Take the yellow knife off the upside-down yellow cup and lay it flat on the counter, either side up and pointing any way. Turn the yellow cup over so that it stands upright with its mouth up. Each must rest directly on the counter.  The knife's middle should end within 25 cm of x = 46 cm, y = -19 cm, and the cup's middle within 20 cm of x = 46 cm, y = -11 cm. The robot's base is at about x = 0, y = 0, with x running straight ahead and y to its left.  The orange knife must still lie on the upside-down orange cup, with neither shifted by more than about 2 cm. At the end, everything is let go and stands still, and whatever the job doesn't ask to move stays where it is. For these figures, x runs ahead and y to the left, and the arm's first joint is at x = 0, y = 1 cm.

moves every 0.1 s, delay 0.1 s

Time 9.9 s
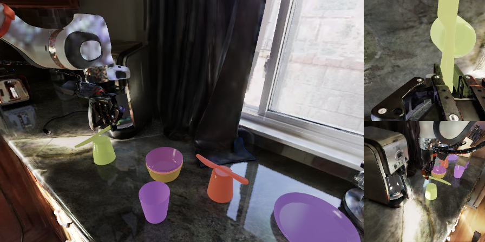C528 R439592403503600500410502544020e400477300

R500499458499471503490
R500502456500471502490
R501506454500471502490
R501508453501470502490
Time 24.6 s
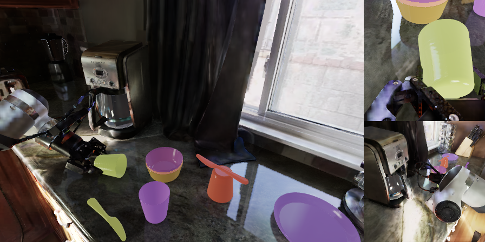C528 R440614380584552484482499402064e393485318

R507500507501501494490
R507500506501501495490
R506501506500501496490
R506502506500502496490
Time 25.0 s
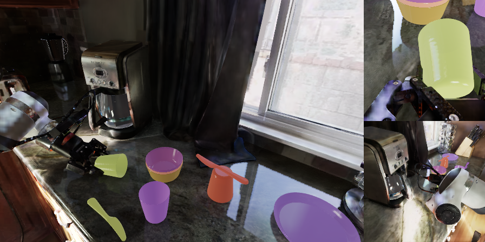C528 R441615380585550485483499401064e393485319

R506501506500502496490
R506501506500502496490
R506501505500502497490
R505501505501501497490
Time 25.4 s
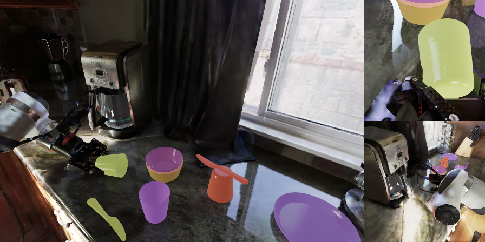C528 R441615380585550485483499402064e393486320

R505501505501501497490
R505501505501501497490
R505501505
R505501504
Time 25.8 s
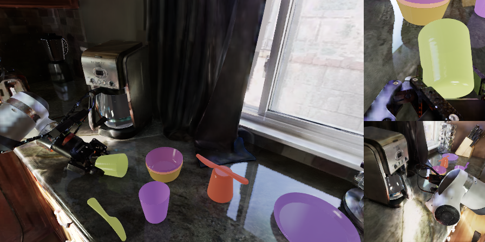C528 R441615380586549485482500402064e393486320

R504501504
R504501503
R503501503
R503501502
